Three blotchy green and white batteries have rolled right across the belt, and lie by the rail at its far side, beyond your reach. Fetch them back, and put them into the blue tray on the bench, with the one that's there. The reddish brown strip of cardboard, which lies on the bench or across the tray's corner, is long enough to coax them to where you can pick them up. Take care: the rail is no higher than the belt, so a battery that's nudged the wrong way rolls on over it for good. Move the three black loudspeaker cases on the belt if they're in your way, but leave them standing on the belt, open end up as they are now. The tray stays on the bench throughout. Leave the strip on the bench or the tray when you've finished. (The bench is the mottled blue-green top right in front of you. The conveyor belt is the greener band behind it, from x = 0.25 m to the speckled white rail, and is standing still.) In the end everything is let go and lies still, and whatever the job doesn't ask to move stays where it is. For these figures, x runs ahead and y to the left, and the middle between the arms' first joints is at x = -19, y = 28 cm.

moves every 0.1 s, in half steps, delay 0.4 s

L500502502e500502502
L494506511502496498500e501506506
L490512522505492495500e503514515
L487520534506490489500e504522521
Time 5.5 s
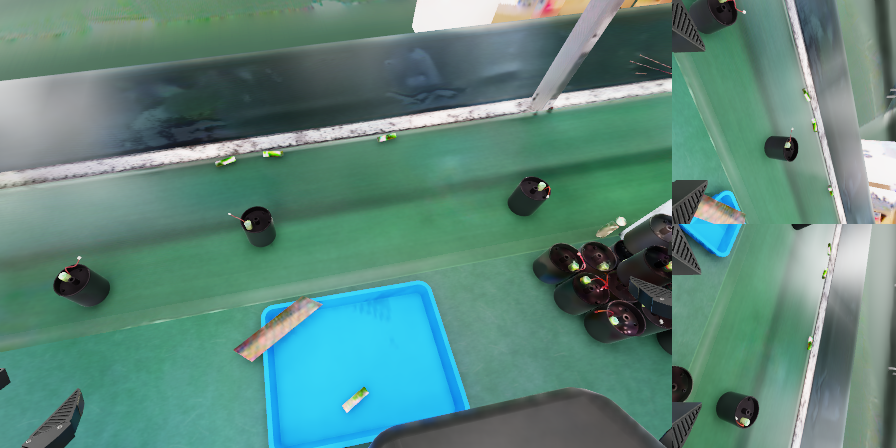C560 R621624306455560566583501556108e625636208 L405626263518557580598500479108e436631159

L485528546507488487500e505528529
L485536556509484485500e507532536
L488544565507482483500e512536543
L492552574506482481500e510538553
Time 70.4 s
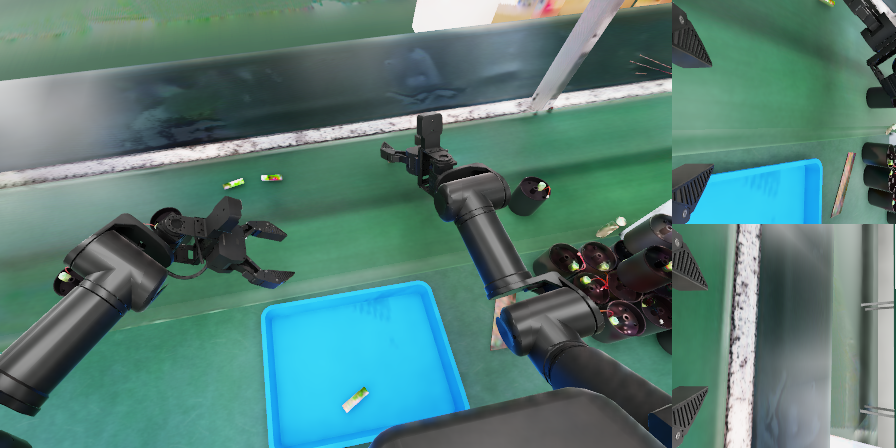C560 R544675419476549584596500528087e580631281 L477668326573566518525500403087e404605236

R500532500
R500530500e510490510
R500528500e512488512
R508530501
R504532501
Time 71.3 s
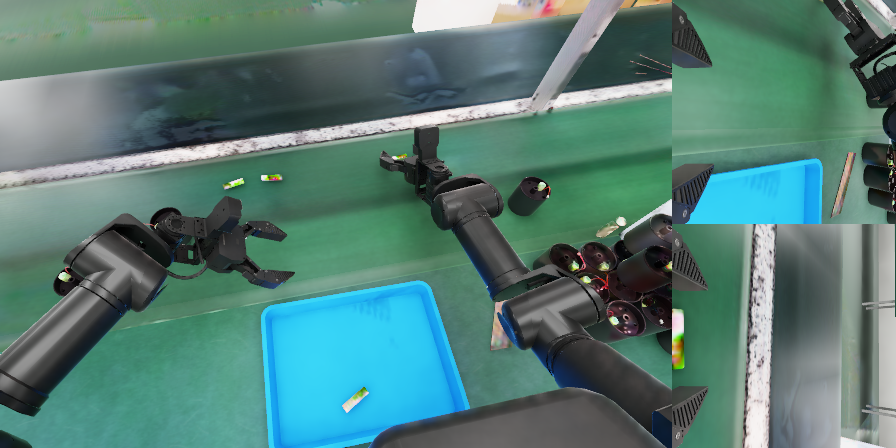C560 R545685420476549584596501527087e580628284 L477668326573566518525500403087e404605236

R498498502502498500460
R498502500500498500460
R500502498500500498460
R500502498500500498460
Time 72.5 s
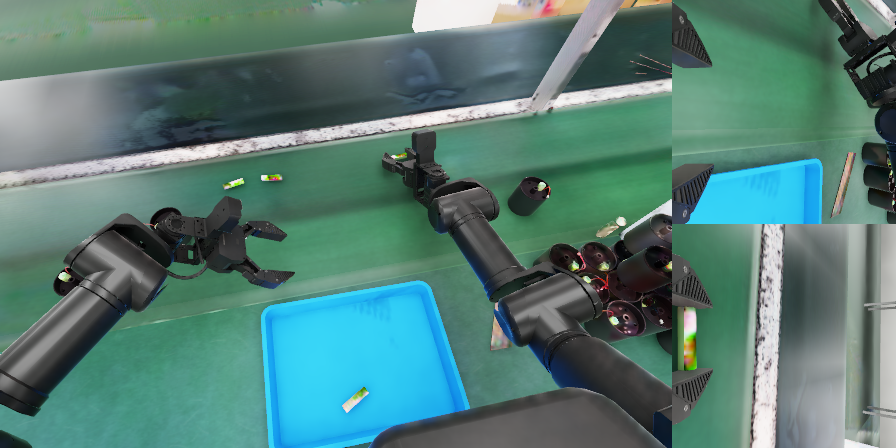C560 R544687419476549584596500528057e579627285 L477668326573566518525500403087e404605236

R500468500
R504466501
R504464503
R504466503
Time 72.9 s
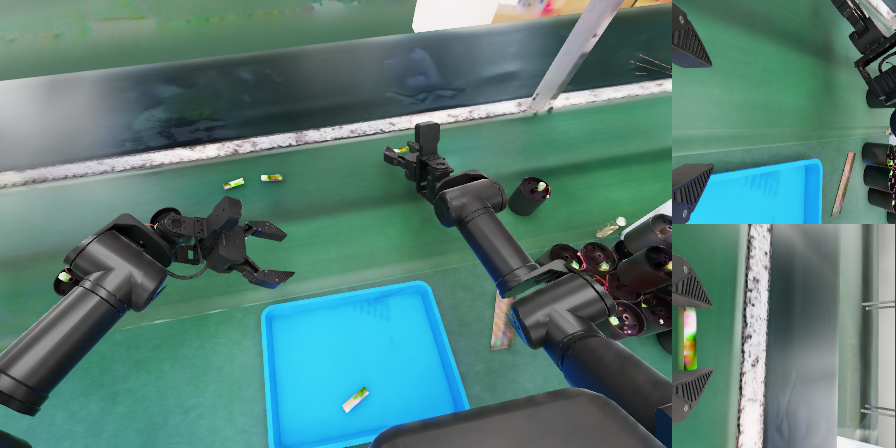C560 R545681420476549584596500528057e584628284 L477668326573566518525500403087e404605236

R504468503e521492506
R504478503e517492505
R504488503
R500494502
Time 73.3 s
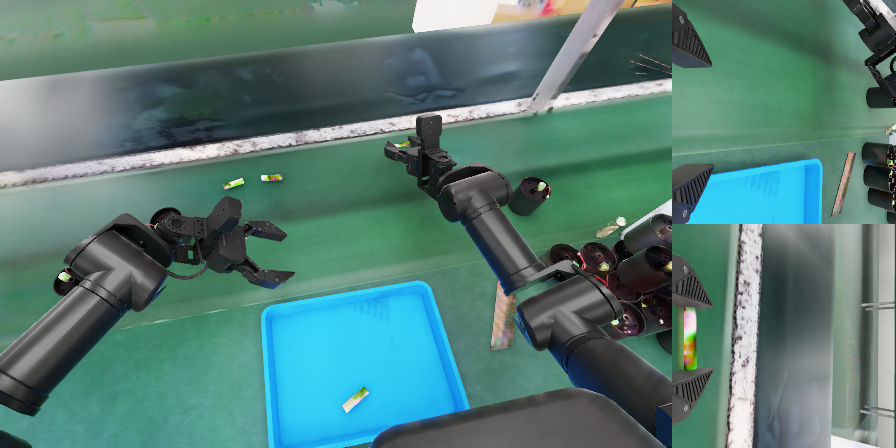C560 R545675419476549584596500528057e586628284 L477668326573566518525500403087e404605236

R502494502
R502496502
R502496502
R502496502
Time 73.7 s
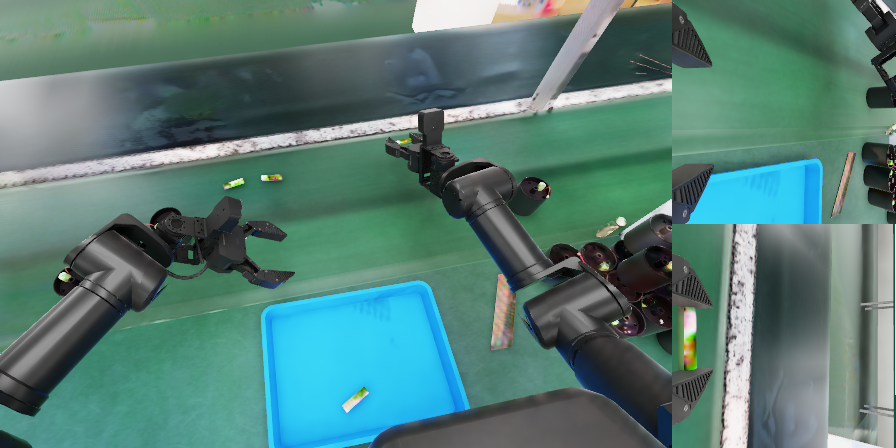C560 R545673419476549584596500528057e589627284 L477668326573566518525500403087e404605236

R502496500
hold
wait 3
R496496499e502498500
R482480497502496500490e508496501
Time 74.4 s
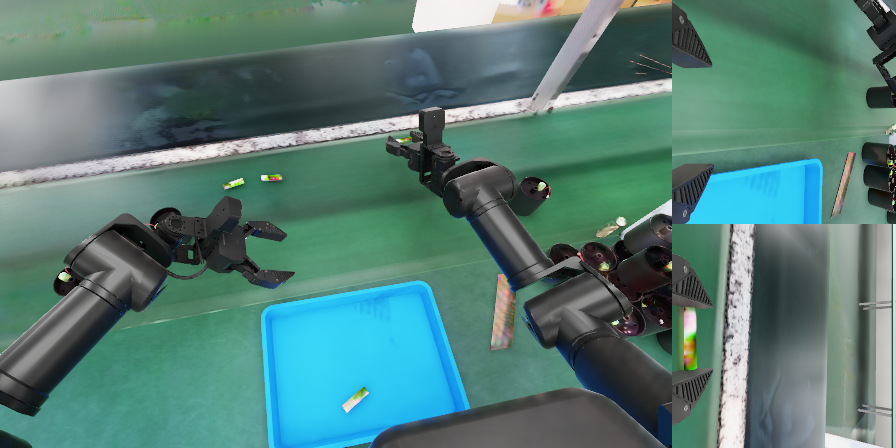C560 R545672420476548584596500528057e589627284 L477668326573566518525500403087e404605236

R459454490504492501490e514494503
R437436478504490501490e519490506
R414430459504486501490e527488507
R395436431500478498490e531486506
R381454398497472493490e536484505
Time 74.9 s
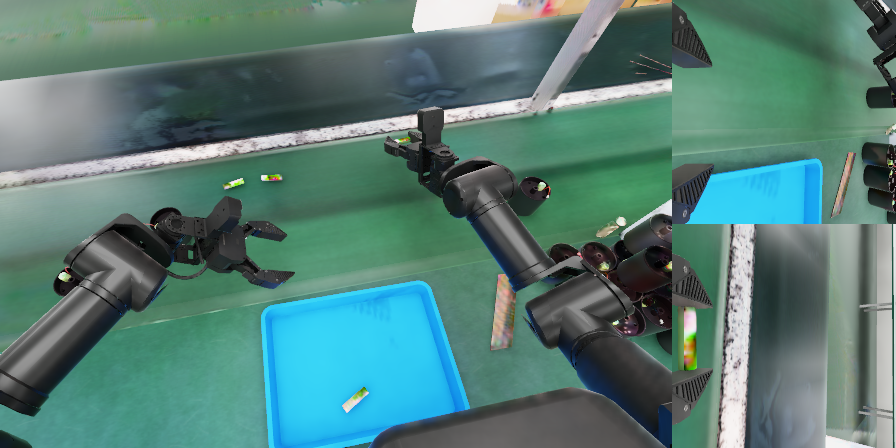C560 R543670419474548584596501529057e590627285 L477668326573566518525500403087e404605236

R375474363492468490490e540482503
R380506325486462485490e542482502
R397530291483458481490e547480501
R425554262479456474490e547480499
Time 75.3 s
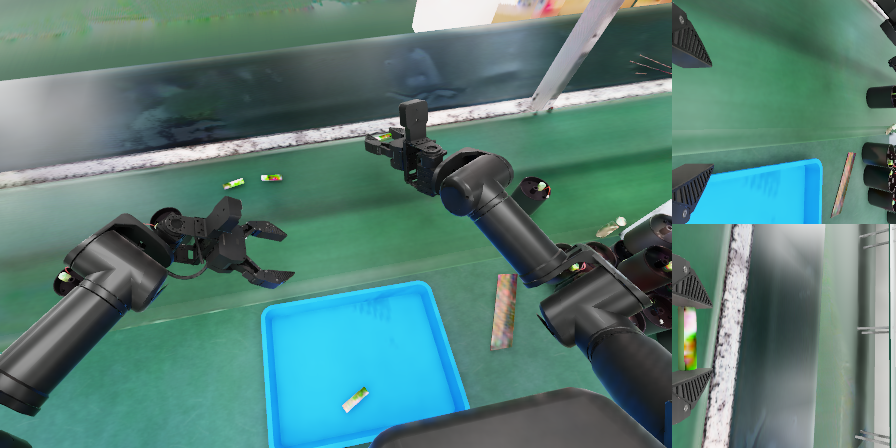C560 R525659408465549580592501539057e596625285 L477668326573566518525500403087e404605236

R457570242477454469490e545480496
R491572236477452469490e546480494
R524570242475454469490e544480492
R547558263477458469490e538482493
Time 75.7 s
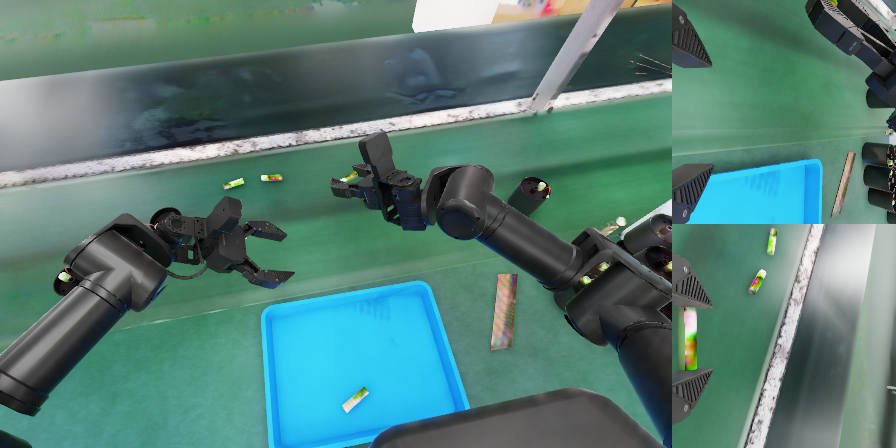C560 R504662370453562563579498561057e604621286 L477668326573566518525500403087e404605236

R560542291480462474490e534484494
R561528328484468479490e528486493
R552516375489476484490e521490496
R532506427494484491490e511494498
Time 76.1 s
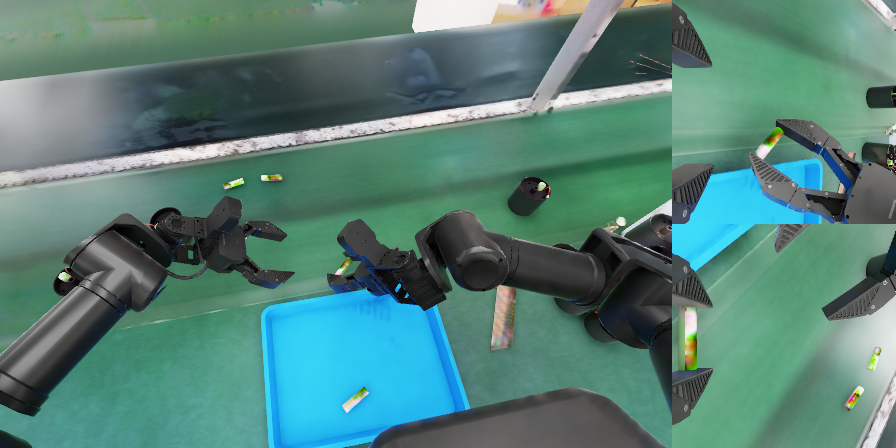C560 R504676318453581534555497583057e613618284 L477668326573566518525500403087e404605236

R513502472499494496490e504496499
hold
hold
R496498501
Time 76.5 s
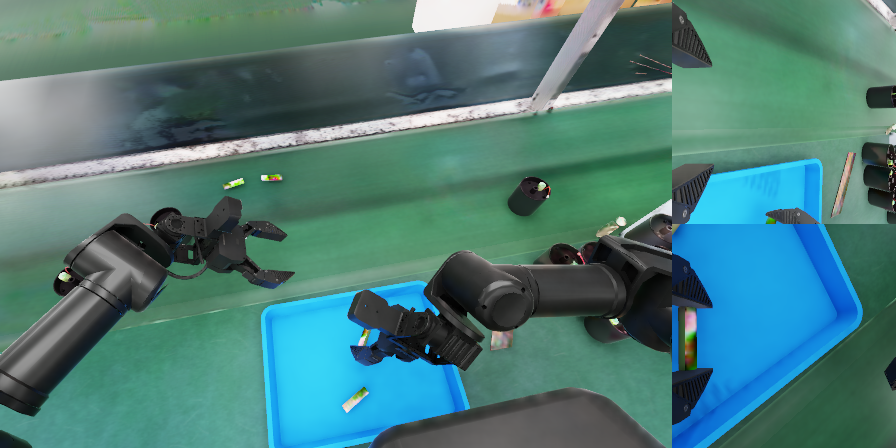C560 R514682286460590516537500593057e618615283 L477668326573566518525500403087e404605236

R496498501
hold
hold
hold
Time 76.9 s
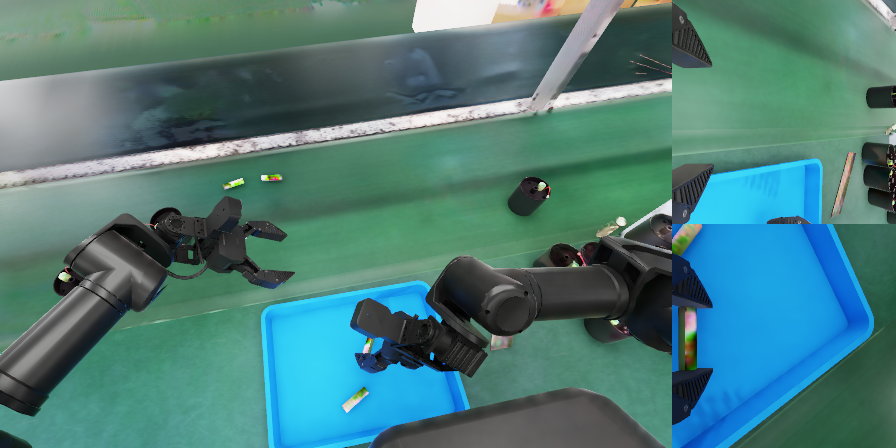C560 R516682284461591516536499593057e618615283 L477668326573566518525500403087e404605236

hold
R500512500
R500524500
R502532498
R503524496
R502522498
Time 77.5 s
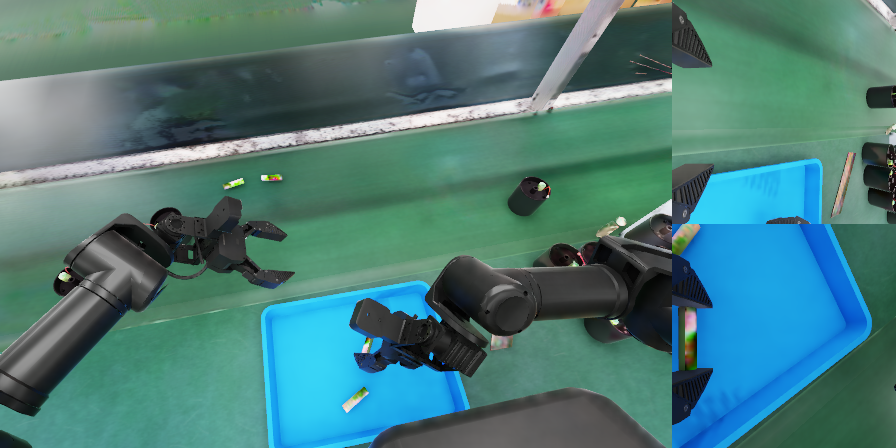C560 R515682284461591516536499593057e618615283 L477668326573566518525500403087e404605236

R502524498
R502526498
R503524496
R502520498
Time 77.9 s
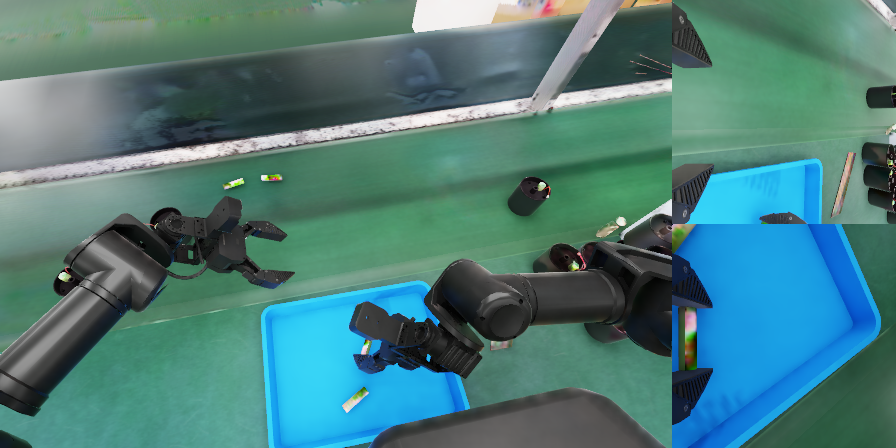C560 R515687284461591516536499593057e618617282 L477668326573566518525500403087e404605236

R502512498498500500531
R500506498498500500531
R502502500500500500528
R502502500500500500513
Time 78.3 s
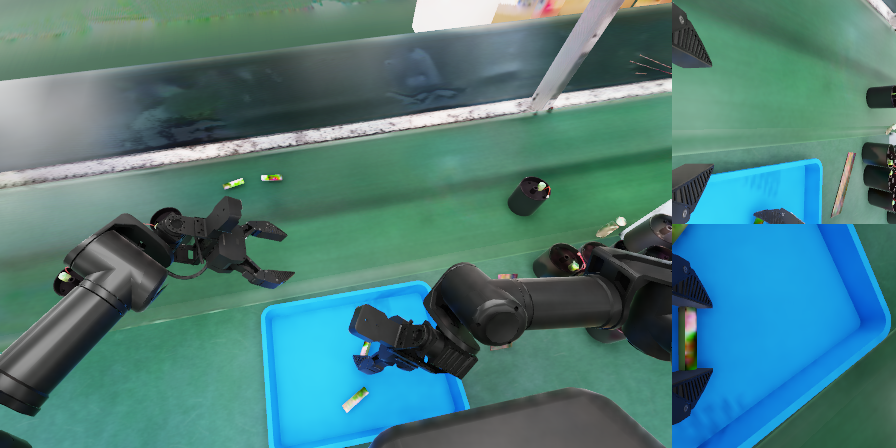C560 R515691284461591516536499593057e618618281 L477668326573566518525500403087e404605236

R502502500
hold
hold
hold
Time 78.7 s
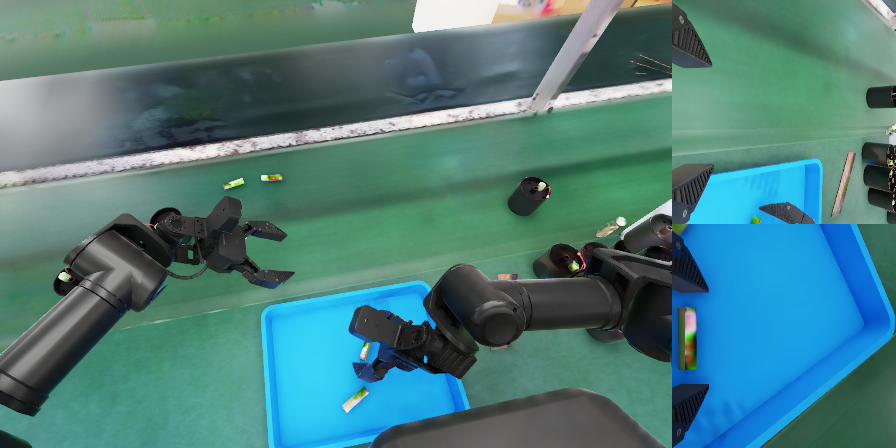C560 R515692284461591515535500594085e619618281 L477668326573566518525500403087e404605236

R500488502
R500476502
R500466502
R500466502
R500466502
R497478504
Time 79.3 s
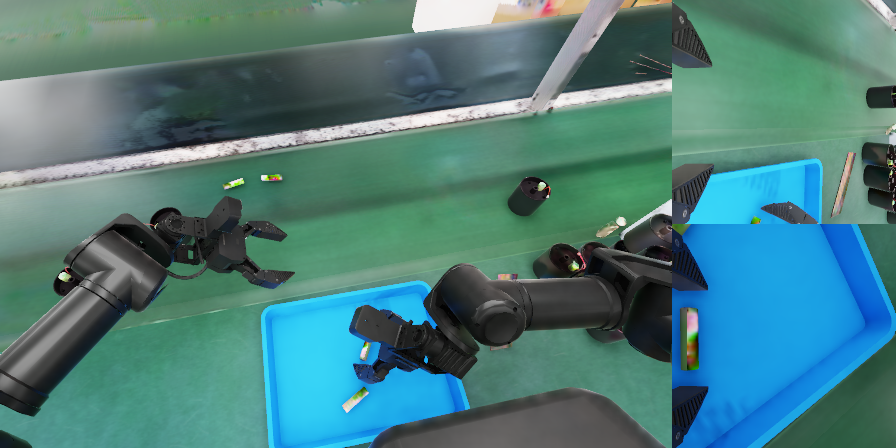C560 R516691284461591515536500593087e619618281 L477668326573566518525500403087e404605236

R497490504
hold
hold
hold
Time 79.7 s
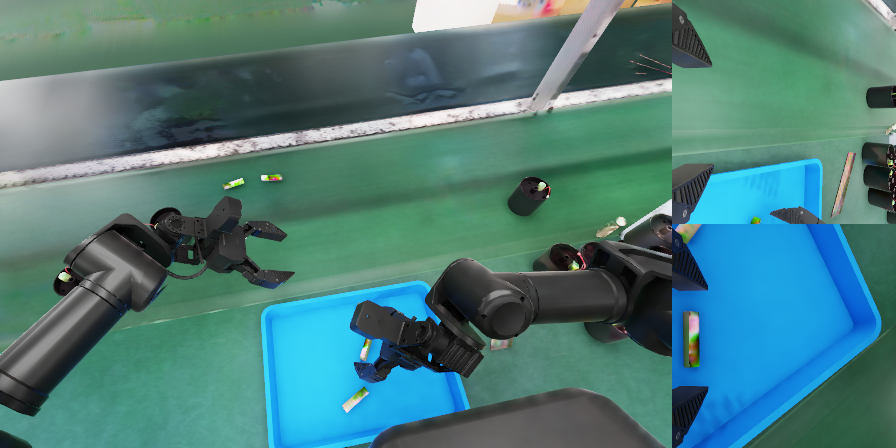C560 R516685284461591515536500593087e619616282 L477668326573566518525500403087e404605236

R511494508500502500500e511494498
R543480530496510497500e534478490
R587460559495518495500e567454480
R620436577497524493500e589434468
R638418577497526493500e596418455
R638408567499524494500e592410446
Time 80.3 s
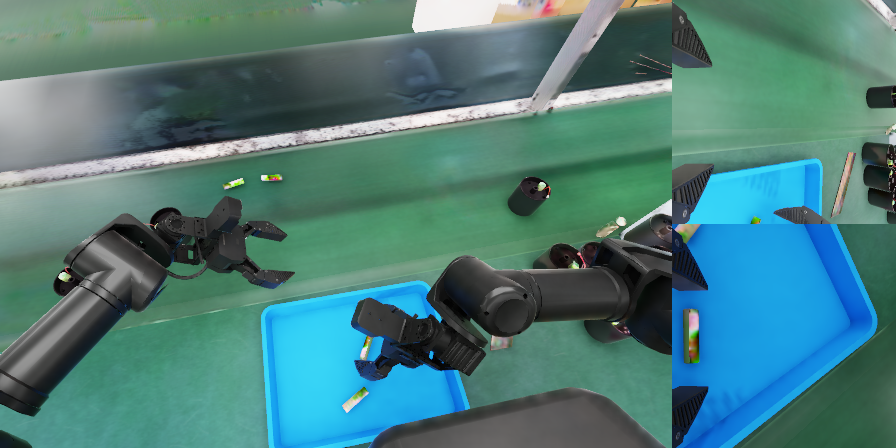C560 R517683285461591515537501593087e621614282 L477668326573566518525500403087e404605236

R627408550503522493500e578414443
R600420531503516494500e556428450
R562448518503508496500e535452466
R527480507e513480484
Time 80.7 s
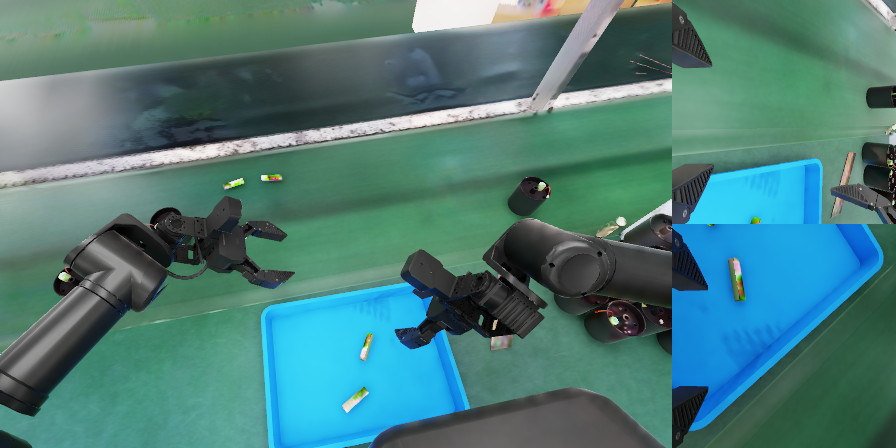C560 R541670298468593516551503586087e636602275 L477668326573566518525500403087e404605236

R506494499
hold
hold
hold
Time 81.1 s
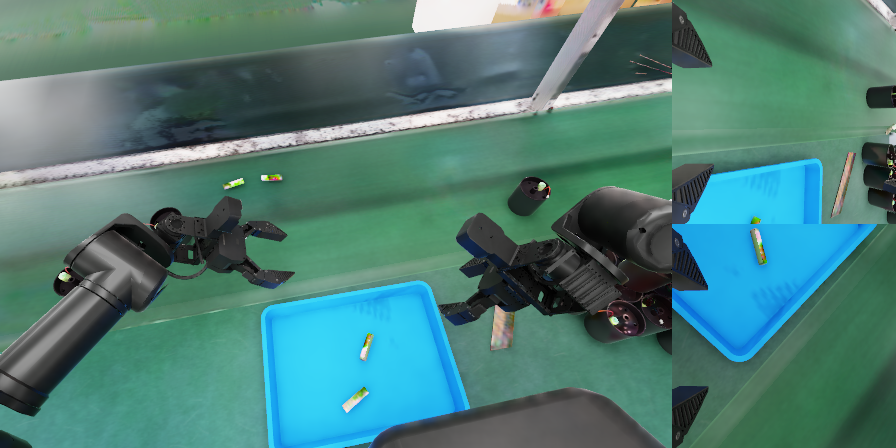C560 R557657303472594520558500581087e647589267 L477668326573566518525500403087e404605236

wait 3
L501496514504496501500e502502502
L504490554510488500500e512508514
L509478605521478498500e525520531
L506464652527468495500e540530546
L498450683532458492500e553538555
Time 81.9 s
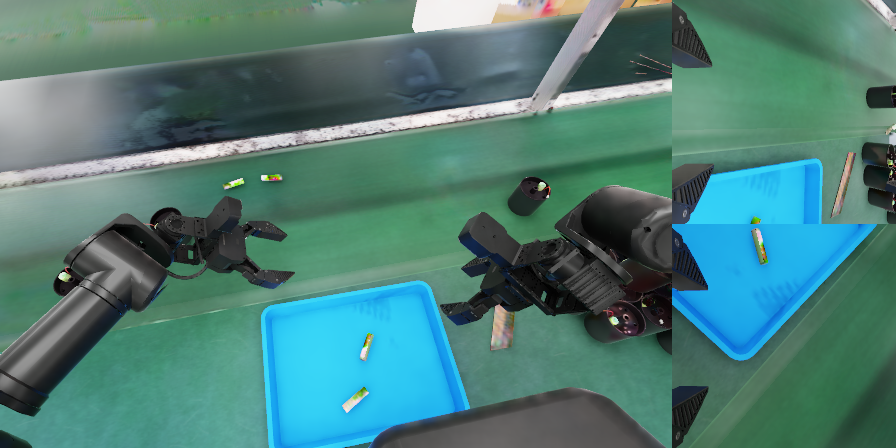C560 R558657303472594520558500581087e647589267 L477668326572566519525500403087e405605237

L485442699533446488500e565544557
L469446698530438483500e577548557
L452462682522432478500e586548553
L434490655515428474500e591546546
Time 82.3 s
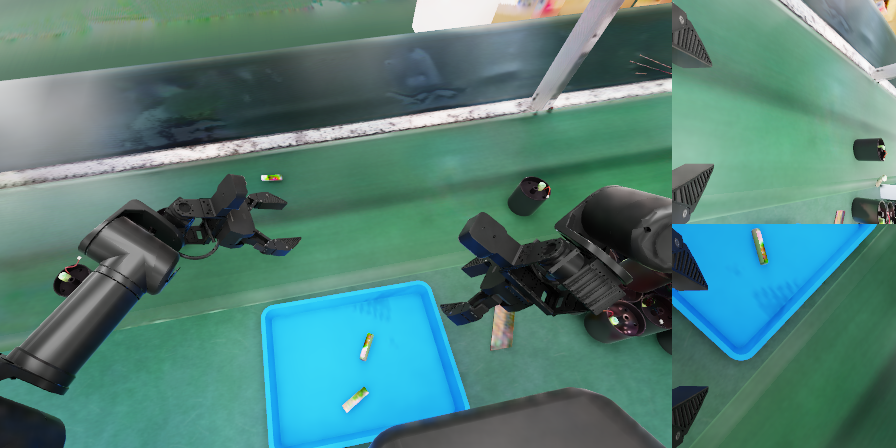C560 R558657303472594520558500581087e647589267 L478662350568560542543515411087e410609243

L425530618505428474500e595544538
L426570580494432477500e594540530
L437602543486438477500e590534521
L455618512482446478500e581528515
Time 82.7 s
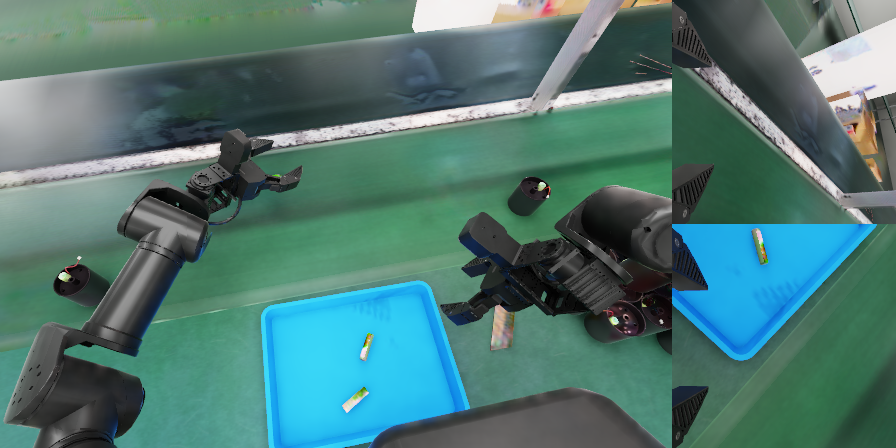C560 R558657303473594520558500581087e647589267 L470653389545541579579523443087e426618254

L474620489479456484500e568522509
L490600480482470488500e552516504
L497562483489482492500e532510502
L498528491495492495500e512504500
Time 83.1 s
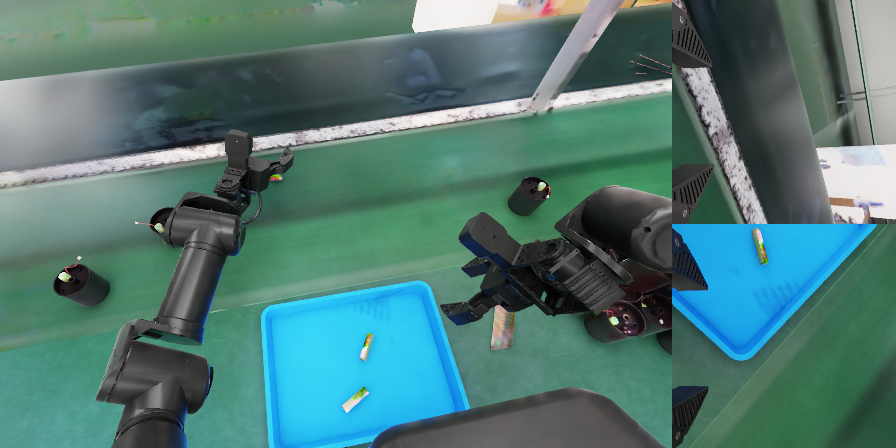C560 R558657303473594520558500581087e647589267 L457666404510540591599508486087e443626260

L500506500
L502498502
L504496503
L502496502
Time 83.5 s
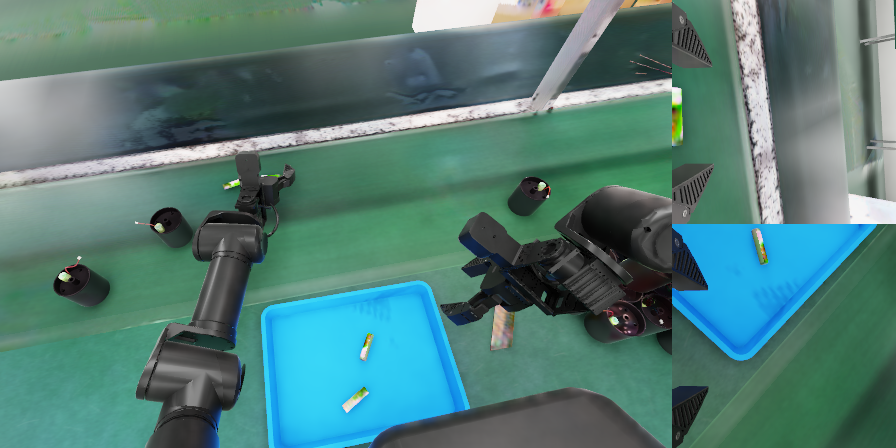C560 R558657303473594520558500581087e647589267 L454683401496549587600501504087e453629261

L502496502
L502496502
hold
hold
hold
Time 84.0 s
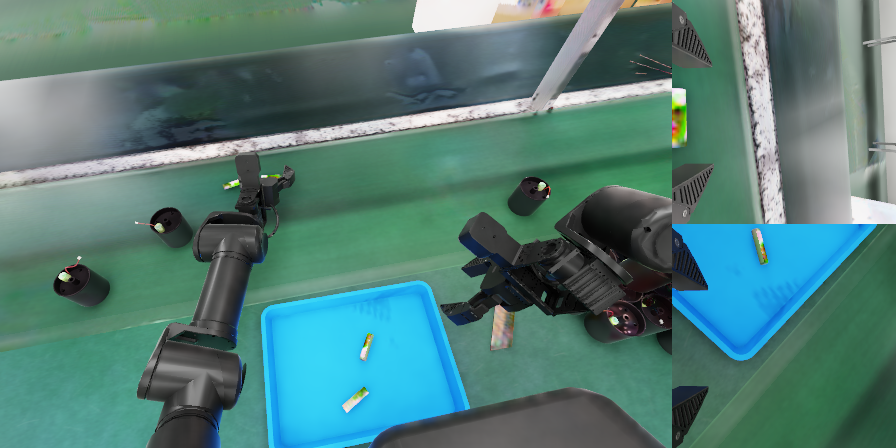C560 R558657303473594520558500581087e647589267 L454684401496549587600500505087e453629261

hold
L500512500
L502522500
L500528498
L500526498
L498524498
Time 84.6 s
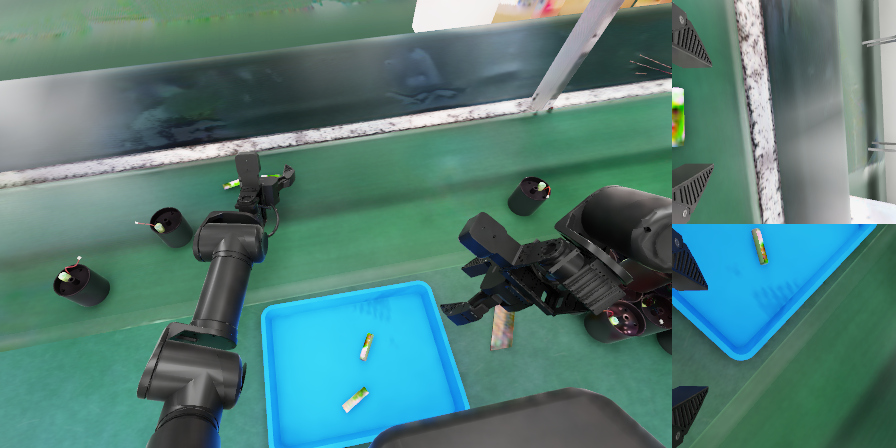C560 R558657303473594520558500581087e647589267 L454684401496549587600500505087e454628262

L500522498
L498514500
L500506500500500502460
L498502500500500502460
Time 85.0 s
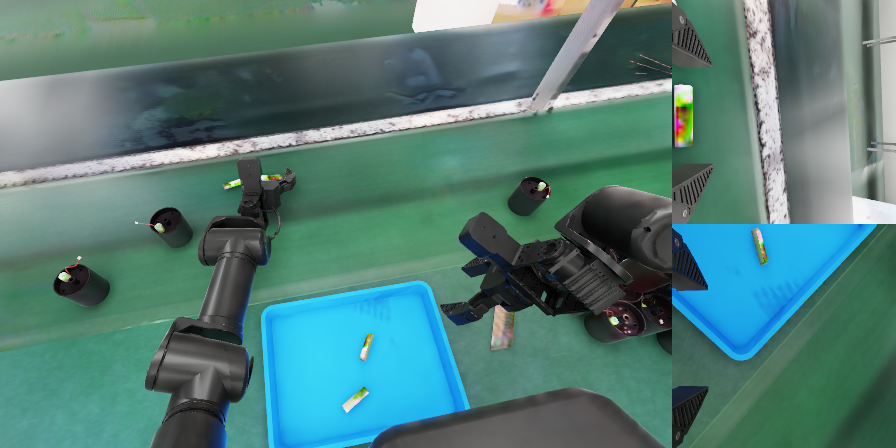C560 R558657303473594520558500581087e647589267 L454688401496549587600499505087e456626264

L500502498500502502460
L500502498500502502460
L498504498500500502460
L498504498500500500460
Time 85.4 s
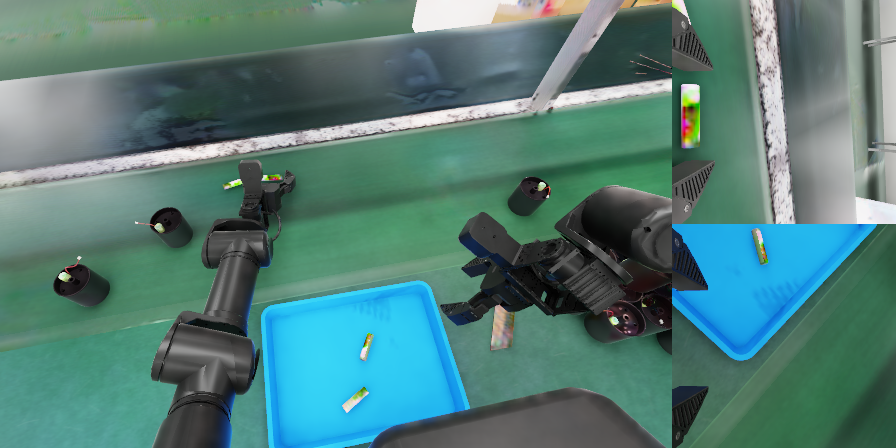C560 R558657303473594520558500581087e647589267 L454690401496549587600499505083e458624266

L500502498500500500460
L500490498
L498478500
L500468502e464510483
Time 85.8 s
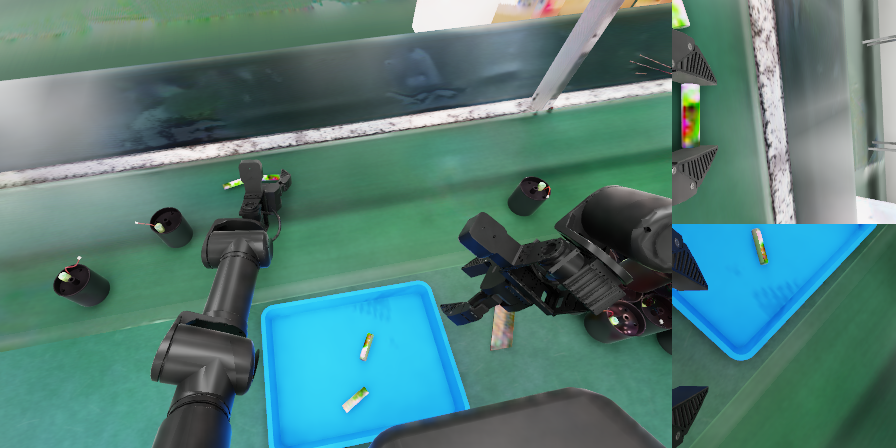C560 R558657303473594520558500581087e647589267 L454690401496549587600500505058e458625266

L504464503e466504487
L504466501
L507476503
L502492500
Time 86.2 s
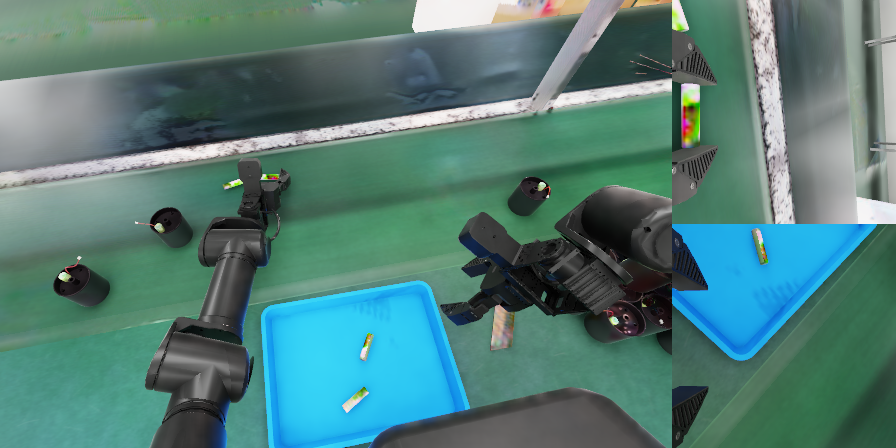C560 R558657303473594520558500581087e647589267 L454689401496549587600500505058e456627264

hold
hold
hold
L500496500e498498500
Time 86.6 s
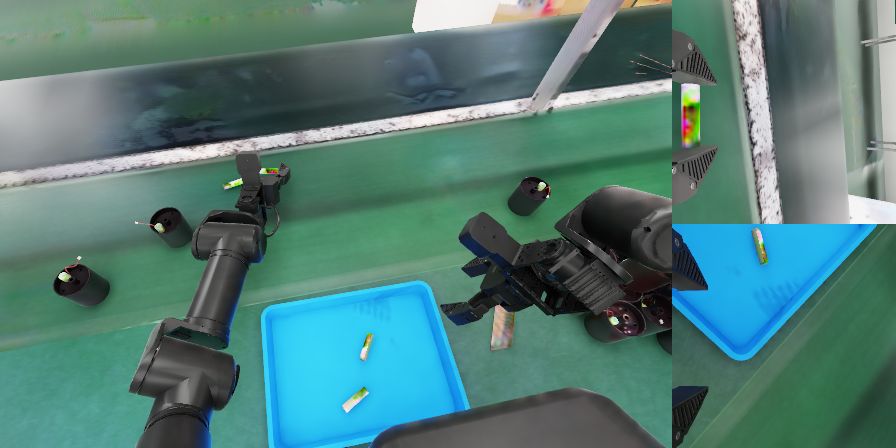C560 R558657303473594520558500581087e647589267 L455683401496549587600500504058e451627262

L506486501500502500490e492498499
L516474503500508500490e486498497
L526458503502512500490e480496496
L536446501502514500490e473496493
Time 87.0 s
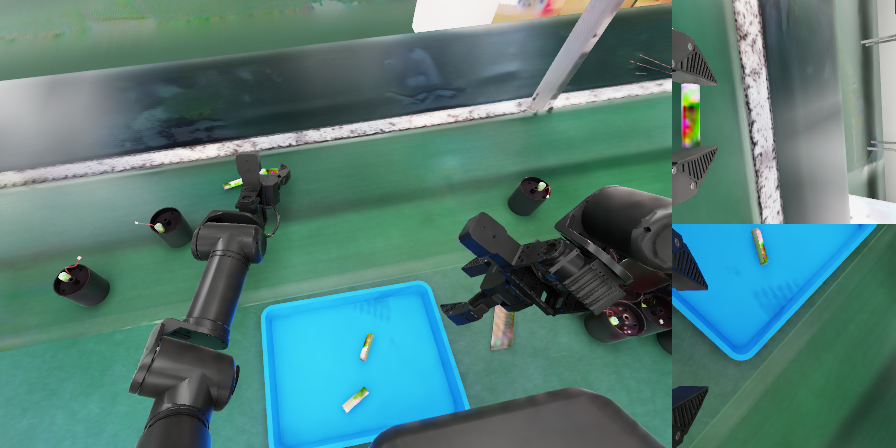C560 R558657303473594520558500581087e647589267 L455683401496549587600500504058e450628261

L552442493502518502490e467494492
L568440482500522502490e461492489
L580446464497526504490e458492486
L594452446495532507490e454490483
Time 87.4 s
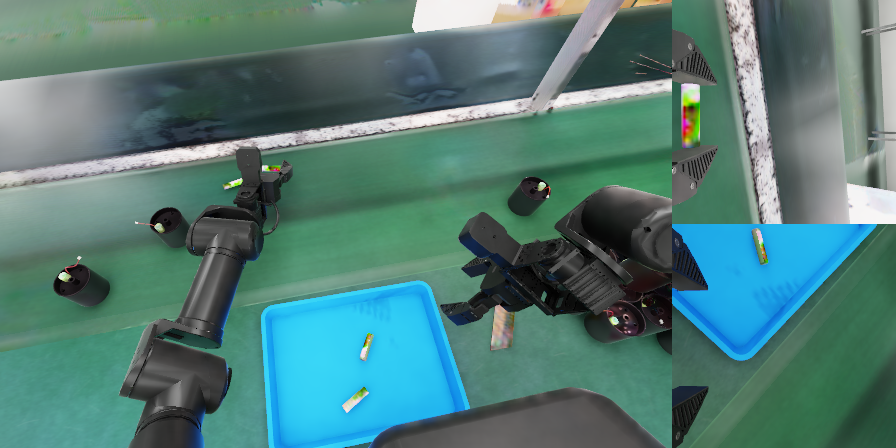C560 R558657303473594520558500581087e647589267 L458678401501549587600500499058e447627260

L604464424490536508490e452488483
L610476401488538510490e453488481
L608492378488540512490e451488477
L605508355483544515490e452486475
